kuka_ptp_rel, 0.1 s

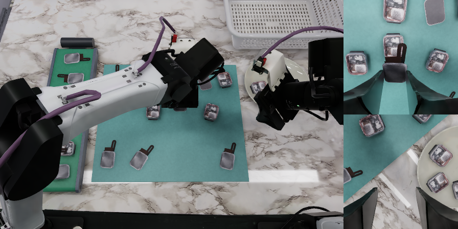R joints 5 78 52 -36 -26 -42, 292 -225 105, 37 47 -80, 80 -60 2, 59. L joints -50 116 90 -41 -20 -47, 325 -18 73, 50 -5 -86, 1 -100 6, 34. Camera 7 3 704, 40 0 -92, 2 -100 1

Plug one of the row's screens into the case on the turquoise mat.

R: PTP_REL {A1 -0.82, A2 -0.12, A3 -0.03, A4 -0.38, A5 -0.34, A6 -0.53}
R: GRIP(60.0)
L: PTP_REL {A1 -0.10, A2 0.42, A3 -0.02, A4 0.33, A5 -0.04, A6 -0.12}
L: GRIP(23.4)
